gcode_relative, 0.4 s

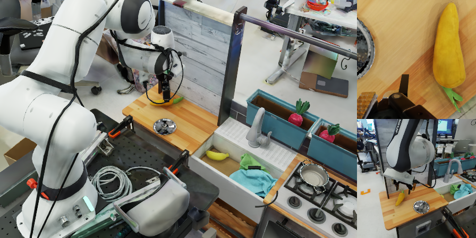R 615 215 75, 9 7 -99, 65 75 11, 71. Camera -215 -586 1061, 54 47 -70, 66 -75 0

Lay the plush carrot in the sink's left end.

G91 G1 X-0.4 Y0.0 Z0.2 A0.0 B0.1 C0.3 S70.9
